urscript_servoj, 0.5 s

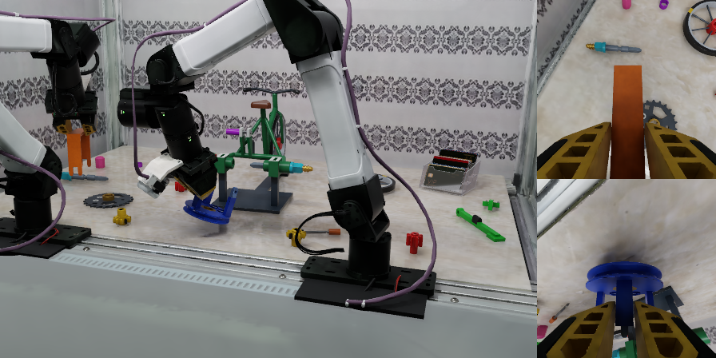R joints 83 108 80 -64 23 -65, 111 24 81, 39 -8 -92, 50 85 14, 14. L joints 0 46 42 -53 -13 -19, 214 346 155, 53 25 -81, 42 -91 0, 26. Camera -865 -412 398, 92 29 -27, 30 -95 1
servoj([1.4501, 1.8881, 1.3992, -1.1111, 0.4093, -1.1280]) # right
rq_move(217) # right
servoj([0.0031, 0.7956, 0.7365, -0.9199, -0.2314, -0.3376]) # left
rq_move(185) # left

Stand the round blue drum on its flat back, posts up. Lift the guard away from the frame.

servoj([1.5207, 2.0687, 1.4440, -1.2009, 0.6435, -1.1161]) # right
rq_move(255) # right
servoj([0.2242, 0.8699, 0.6609, -0.7292, -0.3582, -0.4797]) # left
rq_move(255) # left
